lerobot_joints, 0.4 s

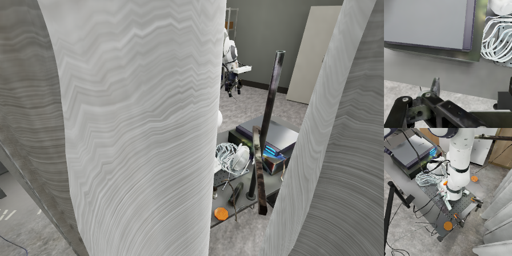R joints -121 -1 -23 -118 -18 106 -58, -444 -234 326, -4 33 -94, 98 19 2, 87. Camera 391 693 805, -41 -75 -52, -88 48 0
{"j1.pos": -121.0, "j2.pos": -0.6, "j3.pos": -23.1, "j4.pos": -118.0, "j5.pos": -17.9, "j6.pos": 105.8, "j7.pos": -58.1, "grip.pos": 100}

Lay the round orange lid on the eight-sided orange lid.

{"j1.pos": -114.1, "j2.pos": -14.8, "j3.pos": -13.1, "j4.pos": -121.7, "j5.pos": -17.4, "j6.pos": 93.6, "j7.pos": -49.2, "grip.pos": 100}
